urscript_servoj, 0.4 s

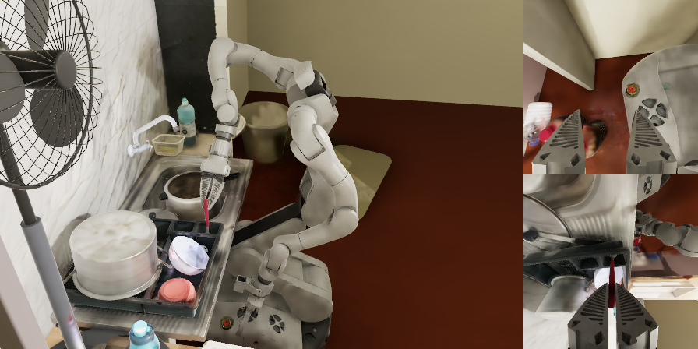R joints 39 -25 -112 -133 -66 19 30, 192 231 188, 21 68 -70, -96 27 -2, 13. L joints 110 12 0 -102 0 41 0, 74 326 -334, 37 10 -92, -14 -98 -17, 119. Base. Camera -32 1521 1206, 2 -83 -56, -100 -2 0
servoj([0.6781, -0.4419, -1.9495, -2.3275, -1.1458, 0.3247, 0.5227]) # right
rq_move(227) # right
servoj([1.9195, 0.2177, 0.0028, -1.7766, 0.0039, 0.7079, -0.0011]) # left
rq_move(3) # left
set_base([0.000, 0.000, 0.0000])

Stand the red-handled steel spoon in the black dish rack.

servoj([0.6747, -0.4393, -1.9523, -2.3281, -1.1473, 0.3154, 0.5308]) # right
rq_move(150) # right
set_base([0.000, 0.000, 0.0002])
